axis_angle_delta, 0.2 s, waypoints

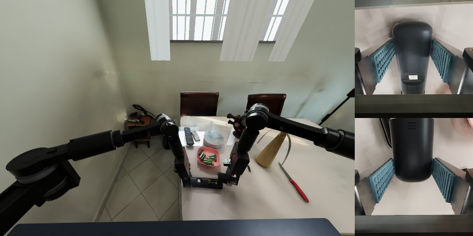R 400 -265 54, 0 0 -100, 95 -31 0, 50. L 408 -72 18, -3 -26 -96, 100 -8 -1, 46. Base. Camera 101 0 623, 82 -2 -57, -2 -100 1

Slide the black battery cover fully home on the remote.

right position: -0.5 2.4 -0.2; rotation: 0.00 0.00 1.00 10.9; gripper: 4.5
left position: 0.3 0.1 0.1; rotation: 0.14 -0.92 0.38 0.2; gripper: 3.0
base: 0.0 0.0 0.0
